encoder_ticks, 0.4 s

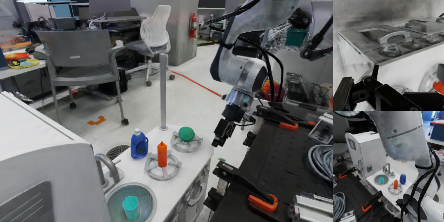R joints -14 74 -17 -92 70 127 -84, 483 -171 53, 8 56 -82, -4 83 56, 87. Camera 274 401 558, 54 -67 -52, -78 -63 0
1885,2885,1859,1003,2845,3491,1092,87

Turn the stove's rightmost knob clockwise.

done
